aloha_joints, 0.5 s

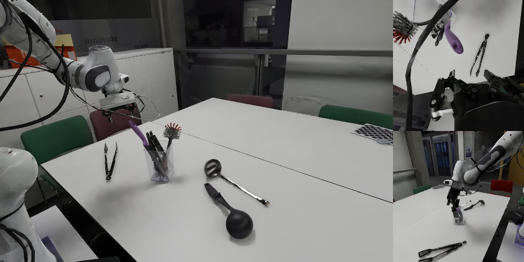R joints 43 1 -14 -131 13 149 -46, 515 295 273, 22 25 -94, -89 45 -9, 87. Camera 36 -657 643, 65 64 -41, 68 -73 -6
[0.743, 0.011, -0.245, -2.287, 0.235, 2.609, -0.797, 0.99]

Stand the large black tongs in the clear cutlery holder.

[0.823, 0.286, -0.229, -1.990, 0.066, 2.350, -0.510, 1.00]
